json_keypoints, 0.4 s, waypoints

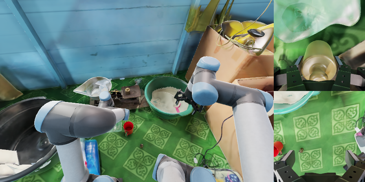R 326 -216 440, -4 3 -100, -68 -73 1, 85. L 551 242 59, 15 -7 -99, 41 91 0, 49. Camera -43 71 1008, 66 -4 -75, -4 -100 1
{"right": {"points": [330.9, -219.6, 559.7, 362.0, -177.7, 439.6, 290.5, -254.6, 440.2]}, "left": {"points": [533.5, 250.2, 177.8, 565.0, 273.5, 59.3, 537.2, 210.7, 59.5]}}

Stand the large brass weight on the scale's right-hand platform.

{"right": {"points": [330.9, -219.5, 559.7, 362.0, -177.7, 439.5, 290.5, -254.5, 440.1]}, "left": {"points": [536.4, 250.0, 183.0, 561.2, 254.7, 64.8, 549.5, 228.4, 64.8]}}
